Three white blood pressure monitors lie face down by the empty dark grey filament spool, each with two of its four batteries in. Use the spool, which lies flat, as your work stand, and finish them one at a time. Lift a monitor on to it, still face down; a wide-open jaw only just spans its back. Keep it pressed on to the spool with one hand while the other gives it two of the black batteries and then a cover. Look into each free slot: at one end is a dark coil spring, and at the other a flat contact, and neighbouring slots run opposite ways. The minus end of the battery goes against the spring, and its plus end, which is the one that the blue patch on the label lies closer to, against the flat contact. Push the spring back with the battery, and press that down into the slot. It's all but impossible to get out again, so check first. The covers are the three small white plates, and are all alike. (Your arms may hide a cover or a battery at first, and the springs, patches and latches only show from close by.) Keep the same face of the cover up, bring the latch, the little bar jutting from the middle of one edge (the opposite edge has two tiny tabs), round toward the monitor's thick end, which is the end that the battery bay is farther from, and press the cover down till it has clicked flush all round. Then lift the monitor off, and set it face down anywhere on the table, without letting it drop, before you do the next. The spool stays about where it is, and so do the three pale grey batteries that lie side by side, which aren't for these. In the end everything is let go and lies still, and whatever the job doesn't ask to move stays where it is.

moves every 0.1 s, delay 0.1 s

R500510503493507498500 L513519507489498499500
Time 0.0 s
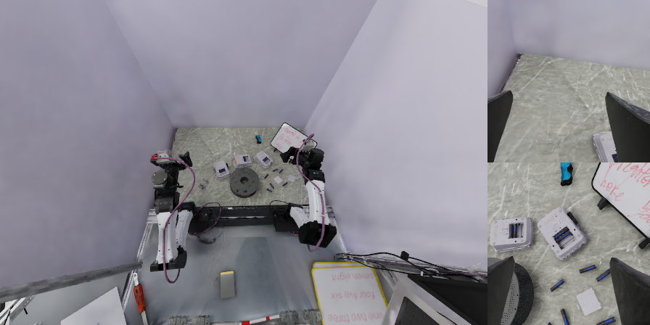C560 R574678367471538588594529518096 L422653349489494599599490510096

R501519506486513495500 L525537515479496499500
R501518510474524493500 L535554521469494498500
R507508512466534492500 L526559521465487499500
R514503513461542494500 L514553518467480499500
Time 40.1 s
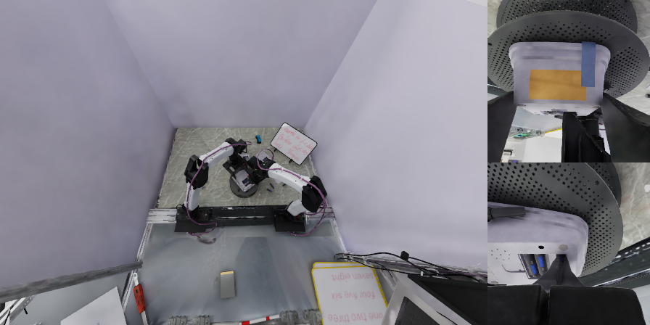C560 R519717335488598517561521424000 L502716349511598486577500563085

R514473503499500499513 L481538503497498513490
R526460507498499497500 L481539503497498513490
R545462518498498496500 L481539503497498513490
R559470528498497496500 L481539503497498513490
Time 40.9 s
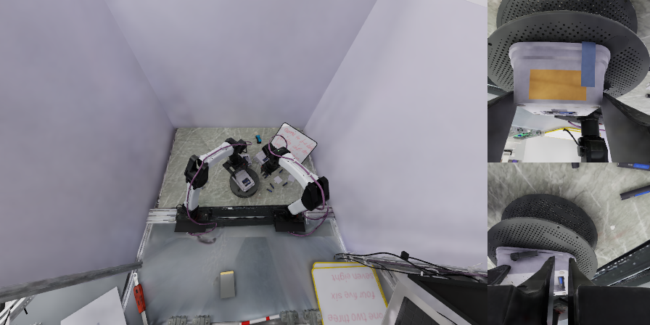C560 R542708349497599515559514421013 L502716349511598486577500563085

R560507531499488496500 L481539503497498513490
R558518531499488495500 L481539503497498513490
R551532529500488494507 L481539503497498513490
R546541531502488493507 L481539503497498513490
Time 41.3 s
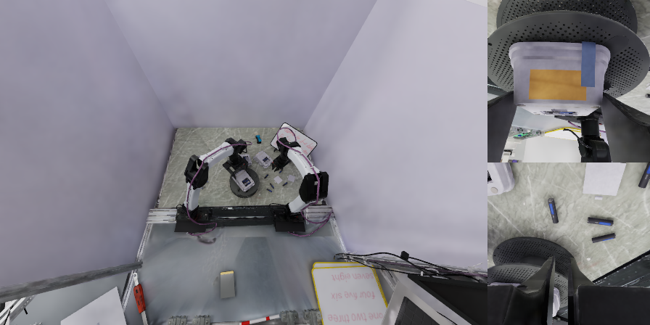C560 R562713357503600509563505423014 L502716349511598486577500563085

R544549532504489492509 L481539503497498513490
R544555531504490492500 L481539503497498513490
R532542526505493494500 L481539503497498513490
R520527521506495496500 L481539503497498513490
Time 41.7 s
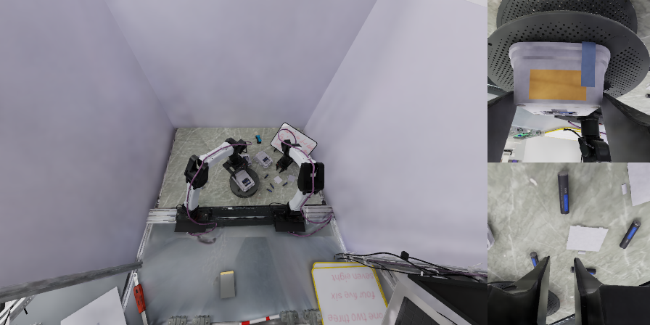C560 R574729363509599505569497428023 L501716349511598486577500563085

R509510517508496498500 L481539503497498513490
R505502513507497500500 L481539503497498513490
R504500509505498500500 L481539503497498513490
R504499506504499500500 L481539503497498513490
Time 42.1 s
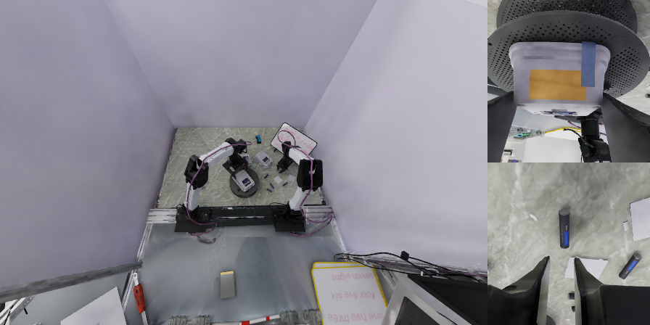C560 R577735366511599508572498431023 L501716349511598486577500563085

R503499505503500500500 L481539503497498513490
R503499504 L481539503497498513490
R503498503 L481539503497498513490
R503498503 L481539503497498513490
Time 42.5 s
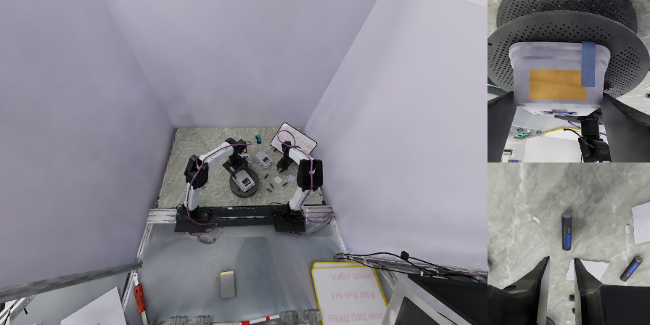C560 R577735367511599510572498431023 L501716349511598486577500563085

R503498502 L481538503497498513490
R502498502 L481538503497498513490
R501498501 L481539503497498513490
R500497501 L481539503497498513490
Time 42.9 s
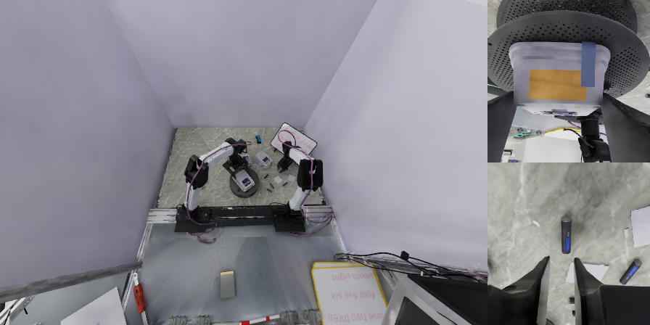C560 R578735368511599510572499431023 L501716349511598486577500563085

R500497500 L481538503497498513490
R500497500 L481538503497498513490
R500497500 L481539503497498513490
R500497500 L481539503497498513490
R500497500 L481539503497498513490
R499498500 L481538503497498513490
L481538503497498513490
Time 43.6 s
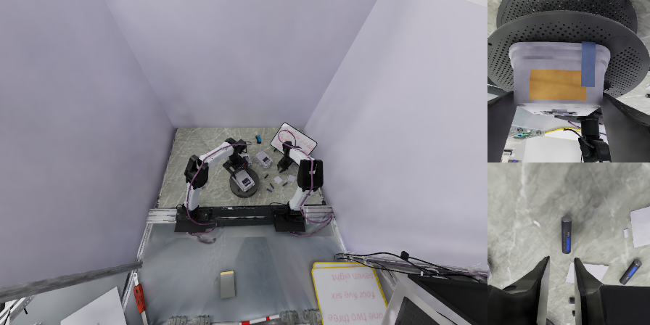C560 R578735368511599511572499431023 L501716349511598486577500564085

L481539503497498513490
L481539503497498513490
L481539503497498513490
R501505499 L481538503497498513490
R502508498 L481539503497498513490
R502511498500501501500 L481539503497498513490
R503511500 L481539503497498513490
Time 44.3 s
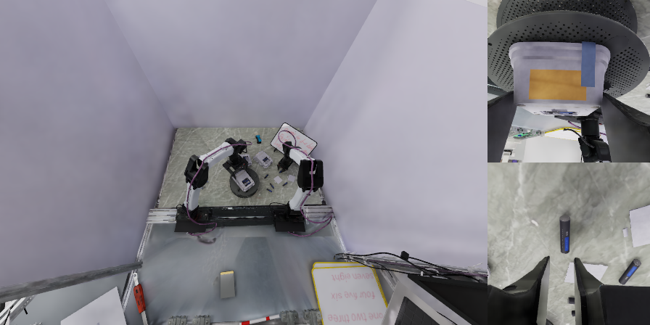C560 R578735367511599510572499431023 L501716349511598486577500564085

R502509503 L481539503497498513490
R501509504 L481538503497498513490
R500511504 L481538503497498513490
R499511502 L481539503497498513490
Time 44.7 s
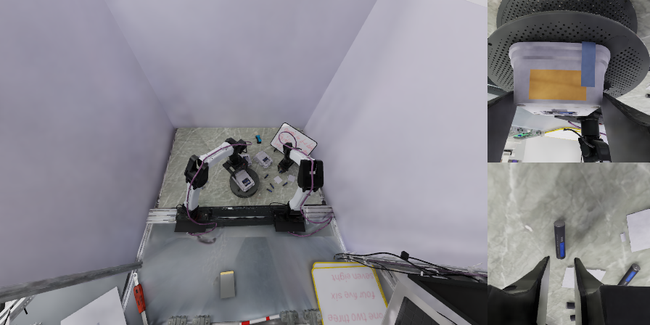C560 R579737367512599511571500430023 L501716349511598486577500564085

R499510502 L481539503497498513490
R499509502 L481539503497498513490
R499508502 L481539503497498513490
R499508501 L481538503497498513490
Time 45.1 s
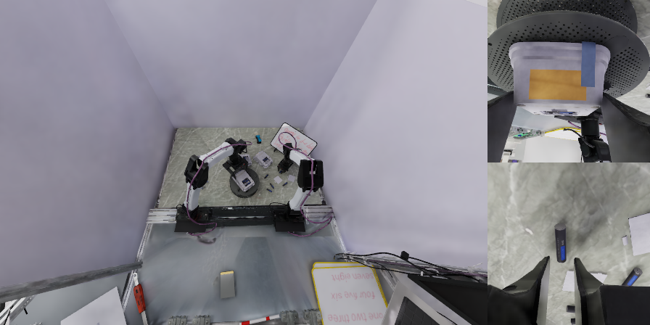C560 R579738367512599512571500430023 L501716349511598486577500564085

R499508500 L481538503497498513490
R499508500 L481538503497498513490
R499507500 L481539503497498513490
R499506500 L481539503497498513490
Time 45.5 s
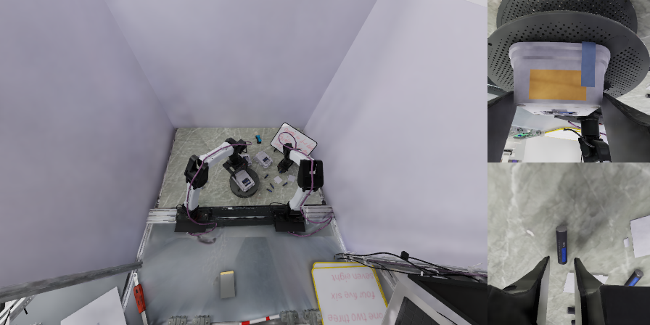C560 R579739367512599512571500430023 L501716349511598486577500564085

R499503500 L481539503497498513490
L481539503497498513490
L481539503497498513490
L481538503497498513490
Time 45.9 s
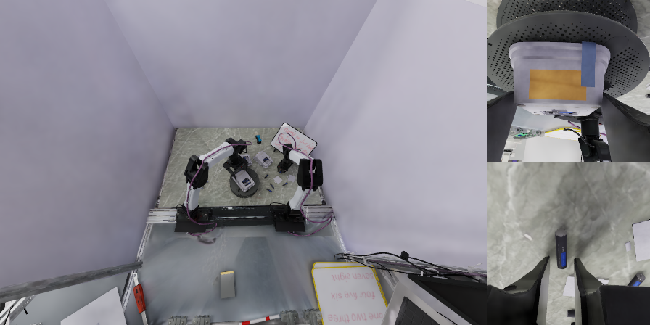C560 R579740367511599511572500430023 L501716349511598486577500564085

L481539503497498513490
L481538503497498513490
R500499500500500500476 L481539503497498513490
R500500500500500500476 L481539503497498513490
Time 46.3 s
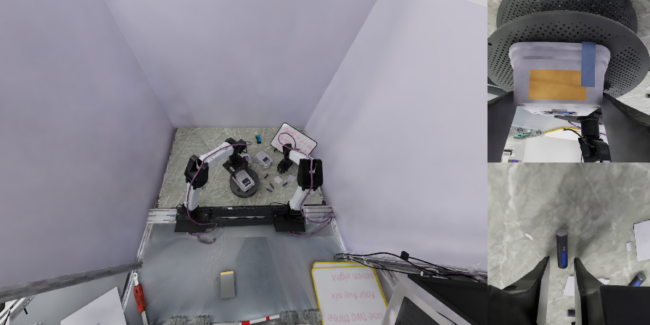C560 R579740367511599511572500430019 L501716349511598486577500564085

R500500500500500500485 L481538503497498513490
R500500500500500499491 L481539503497498513490
R500499500500500499491 L481539503497498513490
R501500500500500499491 L481539503497498513490
R501499500 L481538503497498513490
L481539503497498513490
R495476497500501501491 L481538503497498513490
R489454495499501503491 L481539503497498513490
R476437489499501507491 L481539503497498513490
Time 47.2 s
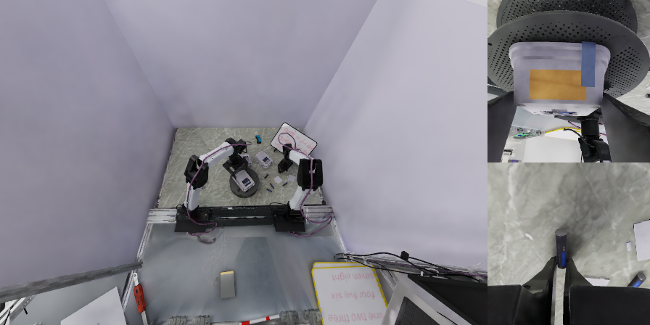C560 R579739367511599510572500430009 L501716349511598486577500564085

R463424485501502511491 L481539503497498513490
R451426476500503514491 L481538503497498513490
R446432468497503517491 L481538503497498513490
R441444463495504517491 L481539503497498513490
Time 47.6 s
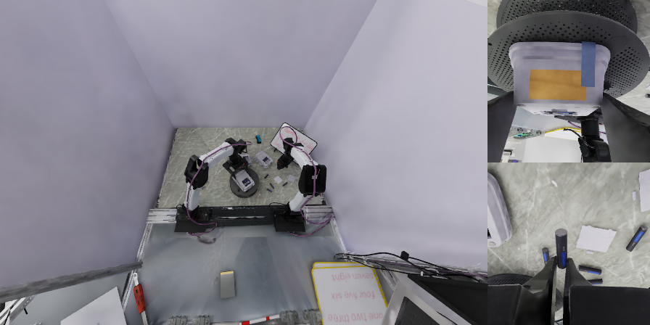C560 R570720365503599514572507431009 L501716349511598486577500564085

R437452461494505517491 L481539503497498513490
R430465458495505516491 L481539503497498513490
R427473458496506515491 L481538503497498513490
R427482459497506514491 L481539503497498513490
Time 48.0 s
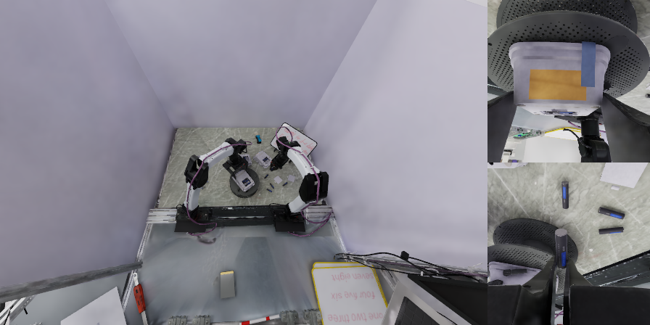C560 R552709355490599510571514431009 L501716349511598486577500564085

R428491458496507513491 L481539503497498513490
R430496459496508513491 L481539503497498513490
R429497465497509513491 L481539503497498513490
R428495468499509514491 L481539503497498513490
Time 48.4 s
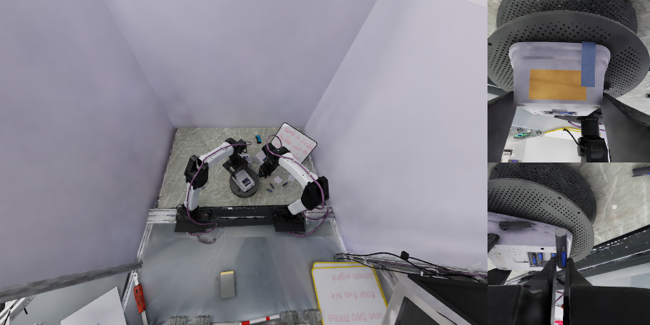C560 R531707341481598506569518430009 L501716349511598486577500564085

R427494470500509514491 L481538503497498513490
R447498481500509512491 L481538503497498513490
R468502492500508509491 L481539503497498513490
R487503501500508506491 L481539503497498513490
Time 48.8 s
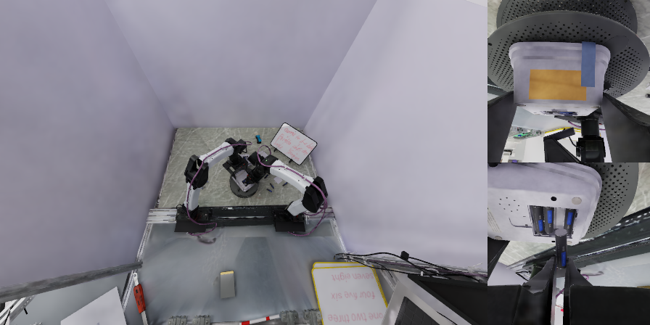C560 R513708331473596506567523429009 L501716349511598486577500564085

R494502504500506504491 L481539503497498513490
R495499503500504504491 L481538503497498513490
R496498502500503503491 L481538503497498513490
R497498501500502503491 L481539503497498513490
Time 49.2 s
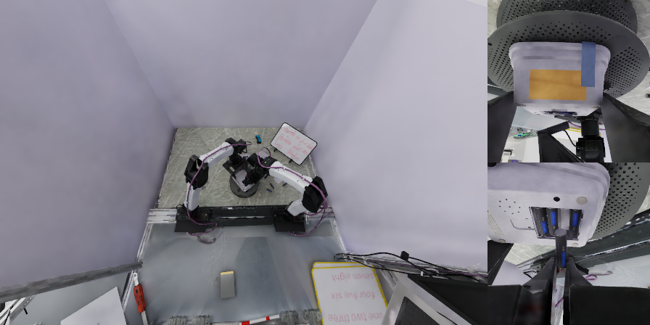C560 R511709331471595507563524426009 L501716349511598486577500564085

R498498500500502503491 L481539503497498513490
R498498500500502502491 L481539503497498513490
R498497500500502502491 L481538503497498513490
R498496500 L481538503497498513490
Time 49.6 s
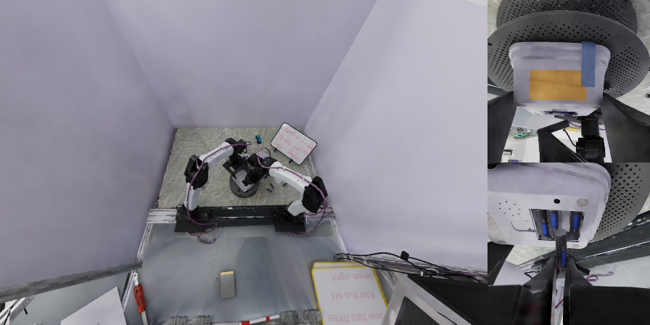C560 R511710331471595507562524426009 L501716349511598486577500564085

R498496500 L481539503497498513490
R499496500 L481539503497498513490
R499498499 L481538503497498513490
L481539503497498513490
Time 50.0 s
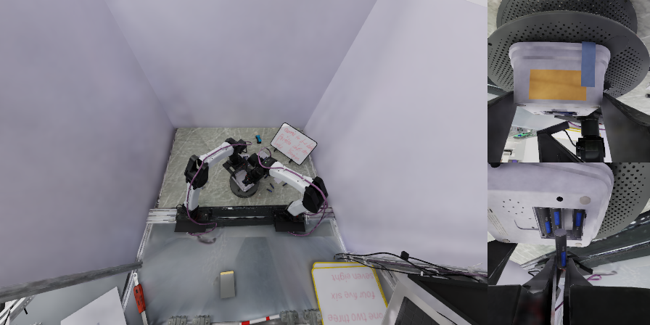C560 R511709332470595508561526425009 L501716349511598486577500564085

L481539503497498513490
L481539503497498513490
L481538503497498513490
L481538502497498513490
R499503499 L481539503497498513490
R498506500498500499491 L481539503497498513490
R498508500 L481539503497498513490
R498509501497501498491 L481538503497498513490
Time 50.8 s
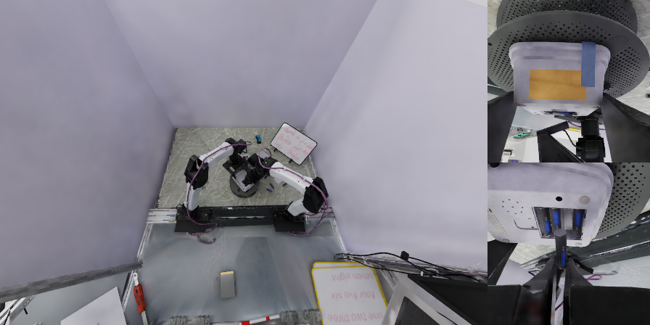C560 R511709331469595508560526425009 L501716349511598486577500564085

R498512501497500497491 L481539503497498513490
R499513501497500496491 L481539503497498513490
R499513501497500496491 L481539503497498513490
R500511501497500497491 L481539503497498513490
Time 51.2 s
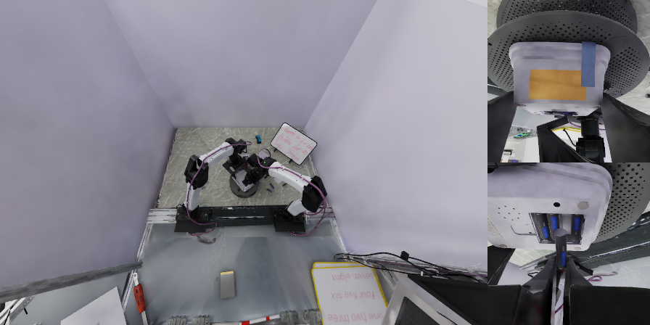C560 R510711332471595506561523424009 L501716349511598486577500564085

R500510501497500497491 L481539503497498513490
R501510502497500497491 L481539503497498513490
R500510501498500497491 L481539503497498513490
R500509501498500497491 L481539503497498513490
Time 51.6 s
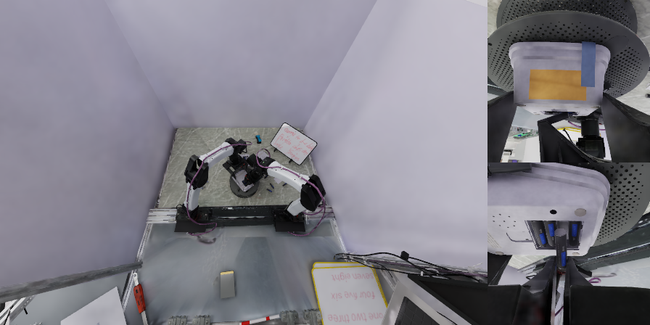C560 R511713331472596504561521424009 L501716349511598486577500564085

R500507501 L481539503497498513490
R501506501 L481539503497498513490
R501506501 L481538503497498513490
R501506501 L481538503497498513490
R500505501 L481539503497498513490
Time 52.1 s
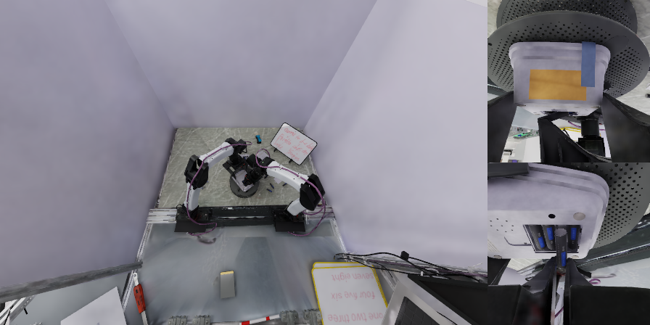C560 R511714331473596504561520423009 L501716349512598486577500564085

R500503501 L481539503497498513490
L481539503497498513490
L481539503497498513490
R502500502 L481538503497498513490
R504500503 L481539503497498513490
R506499505 L477538497494498515490
R507500506 L473538494493499516490
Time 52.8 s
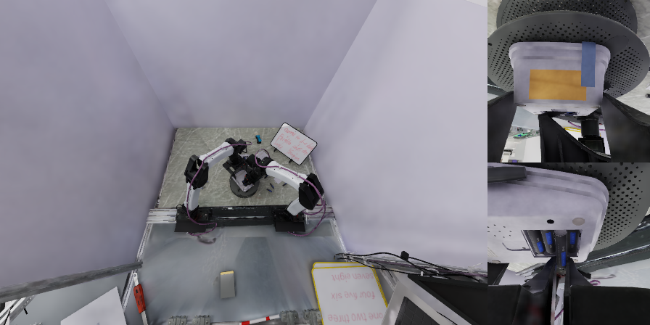C560 R510715332474596503561519423009 L501716349512598486577500564085

R508499506 L473538493492499516490
R509500507502500498491 L471538491491499517490
R509501507503501497491 L469537488490499518490
R510501508504501497491 L467537486489500519490
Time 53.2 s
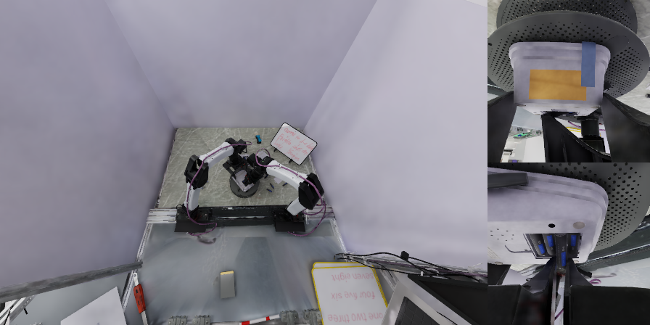C560 R511715332473596502561519423009 L501716349512598486577500564085

R510502509505501496491 L466537485489500519490
R512502511506502496491 L467537486489500519490
R515503513508503495491 L467537486489500519490
R516503514509503494491 L467537486489500519490
R515503514509503494491 L467537486489500519490
R514503513508503495491 L467537486489500519490
R513503512507503495491 L467537486489500519490
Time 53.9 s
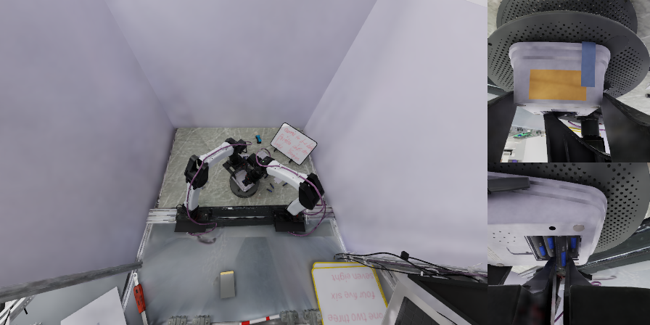C560 R512715333474596503560519423009 L501716349512598486577500564085

R513503512507503495491 L467537486489500519490
R513503512507503495491 L467537486489500519490
R514503512507503495491 L467537486489500519490
R513503512507503495491 L467537486489500519490
R512503511506503495491 L467537486489500519490
R511503511505502495491 L467537486489500519490
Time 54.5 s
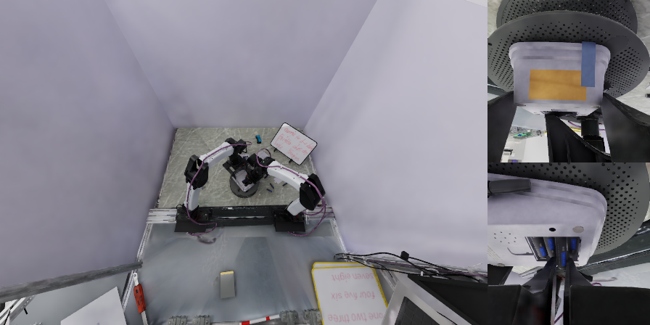C560 R512715333474596505560521423009 L502716349512598485577500564085

R511503510505502495491 L467537486489500519490
R511503509505502495491 L466537485489500519490
R512504511506503493491 L464536483488501520490
R514505512508504490491 L462536480487501521490
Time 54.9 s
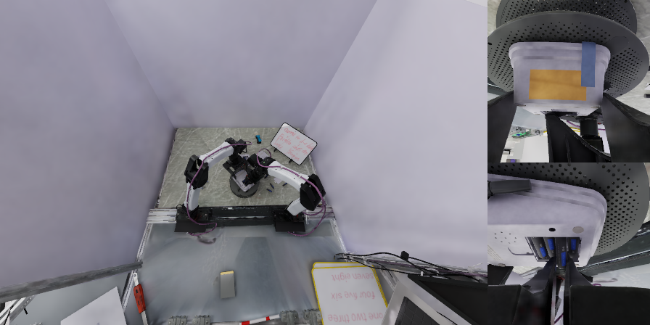C560 R512715334473596506560522423009 L502716349512598485576500564085

R515505511509505488491 L462536480487502521490
R515506511511505486491 L462536480487502521490
R517509510512506484491 L462536480487502521490
R519512509512507482491 L462536480487502521490
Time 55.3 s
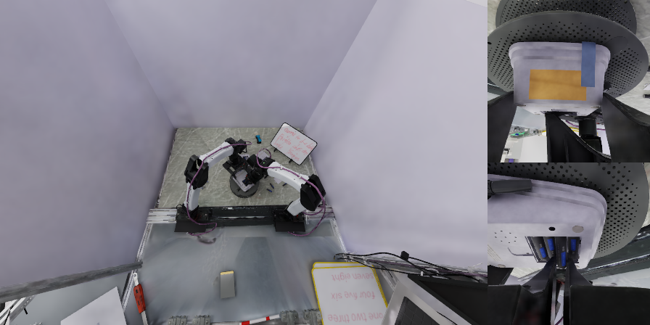C560 R513715334476597509561522424009 L502716349512598485576501565085

R521514509512507480491 L462536480487502521490
R524516508512508479491 L462536480487503521490
R525517507510507481491 L462536480487503521490
R525517507507507482491 L462536480487503521490
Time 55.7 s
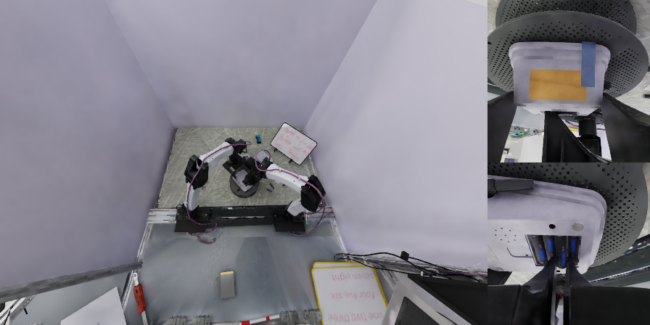C560 R512716334483597518561525425009 L502716349512598485576501565085

R515512504504505489491 L467537486490502519490
R505508501502503493491 L472538492493501517490
R496505498500501497491 L477538498495500515490
R490502495499500500491 L480538502497500513490
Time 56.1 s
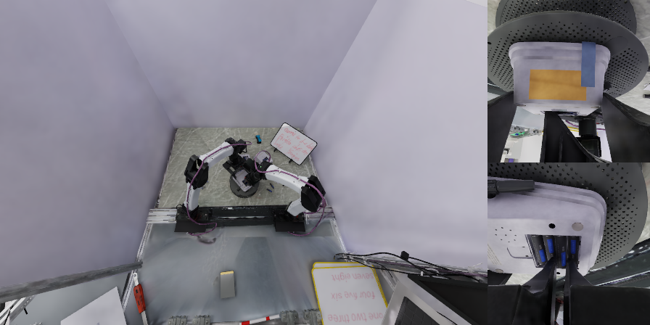C560 R512716334485597521560526425009 L502716349512598485576501565085

R488501493498499501491 L482539504498500512490
R488501494498499501514 L482539503498500513490
R489501494498499501509 L482538503498500513490
R490501495498499501508 L481538503497500513490
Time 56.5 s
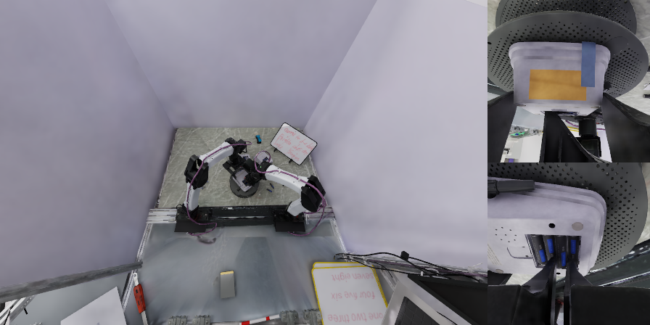C560 R512716334485596522560526424014 L502716349512598485576501565085

R492503492496499501500 L481538503497500513490
R492503492496499501500 L481538503498500513490
R491503491496498500500 L482539503498500513490
R494497491497498500500 L482539503498500513490
R495492491497498501500 L481538503498499513490
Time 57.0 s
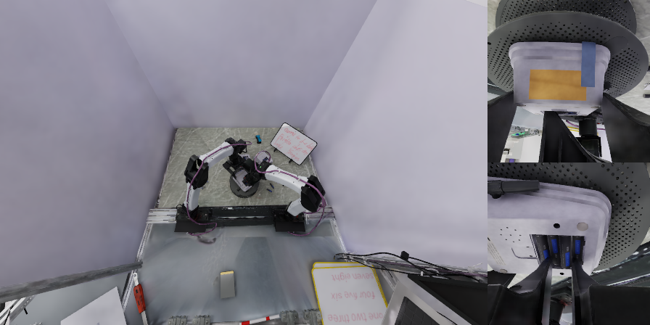C560 R512716334486596523559527424018 L502716349512598485576500565085

R496489491496498502500 L481538503497499513490
R496489491496498502500 L481538502497499513490
R496486493496499503500 L481538502497499513490
R497486495497499504500 L481538503497499513490
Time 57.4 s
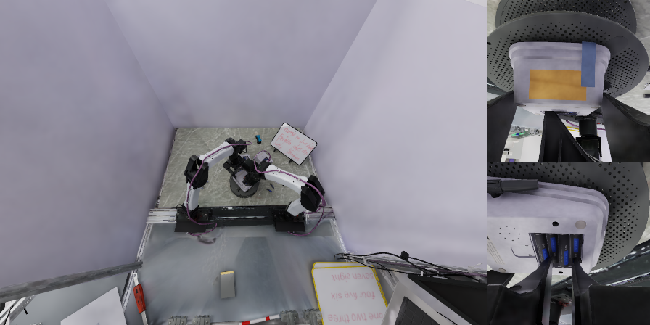C560 R512715334487597522560525424018 L502716349512598485576500565085

R497486496497499504500 L481538503498499513490
R496488495497499504500 L481538503498499513490
R497489496497499504500 L482538503498499513490
R497491497496499504500 L481538502497499513490
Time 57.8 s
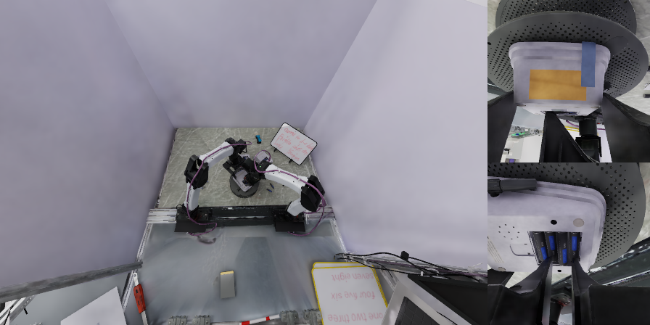C560 R512715334488597522560525424018 L502716349512598485576500565085

R497493497496499504500 L481538502497500513490
R496493496496498504500 L481538502497500513490
R494492494496498504500 L481538503497499513490
R494492493496498504500 L481539503498499513490
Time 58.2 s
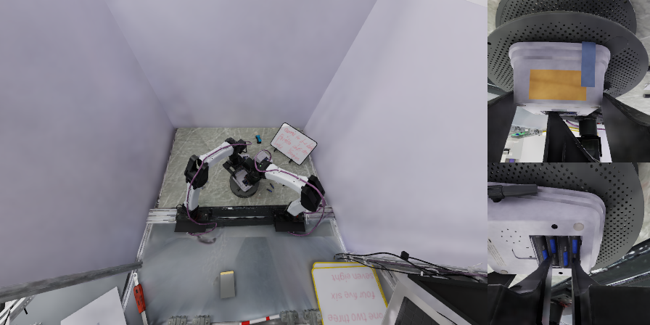C560 R513715335488597522559524423018 L502716349512598485576500565085

R494492494496498504500 L482538503498499513490
R494492494496497504500 L481538503498499513490
R494493494497498504500 L481538502497499513490
R495495495497498503500 L481538502497500513490
R498497496 L481538502497500513490
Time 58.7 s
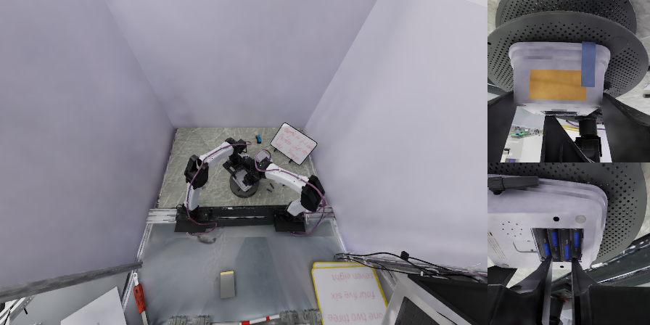C560 R512714334486597520559524423018 L502716349512598485576500565085

R499498498 L481538502497499513490
L481538503498499513490
L482538503498499513490
L481539503498499513490
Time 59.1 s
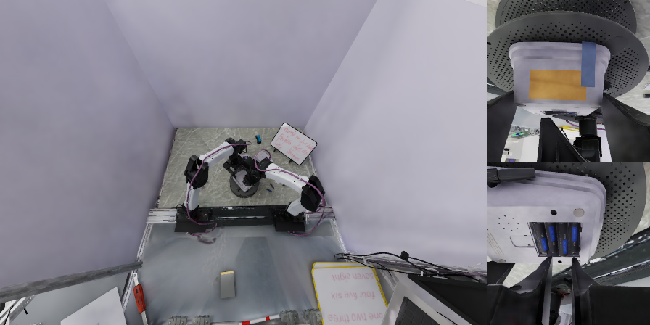C560 R512713333484597517560523423018 L502716349512598485576500565085

R500499501501500500490 L481538503497499513490
R500499501501500500489 L481538502497500513490
R500499501501500500493 L481538502497500513490
L481538503497499513490
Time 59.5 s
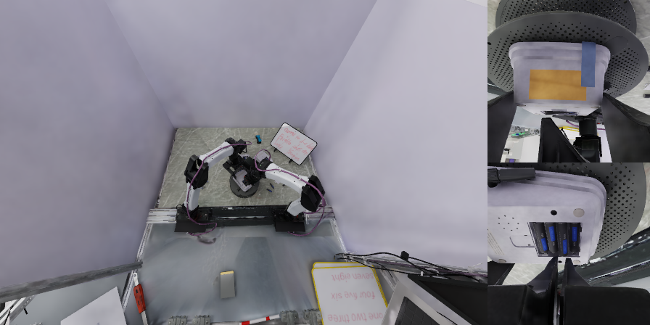C560 R512713333484597517560523423006 L502716349512598485576500565085

L481539503497499513490
L481538503498499513490
L482538503498499513490
R502502502501499499500 L481539503497499513490
R503504503500498498500 L481538503497499513490
R503506503500498497500 L481538503497499513490
R503507502499499497500 L481538503497499513490
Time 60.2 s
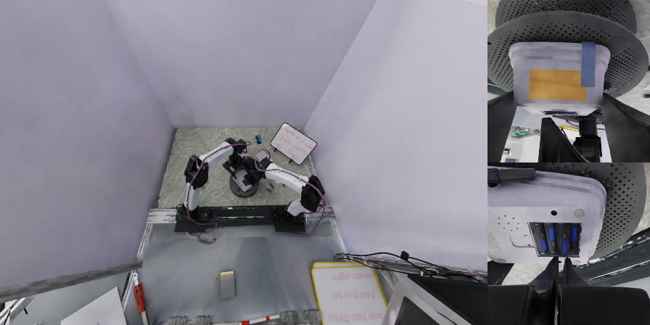C560 R512713333485597517561523424005 L502716349512598485576500565085

R502509501499500497500 L481538503498499513490
R502510501498500497500 L482538503498499513490
R502511501498500496500 L482538503498499513490
R502512501498500496500 L481538503497500513490
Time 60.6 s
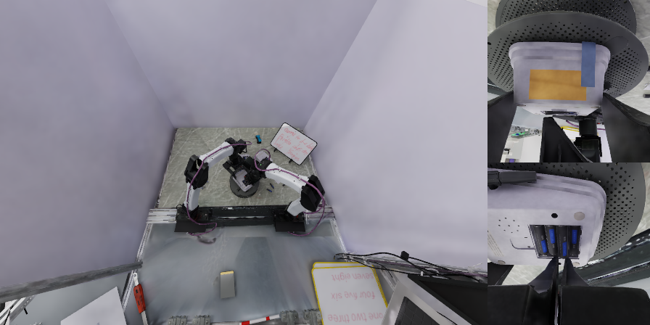C560 R512714333485597517562523424005 L502716349512598485576500565085

R502511501498500497500 L481538503497499513490
R502508501499500497500 L481538502497499513490
R501507501 L482538503498499513490
R501507501 L482538503498499513490
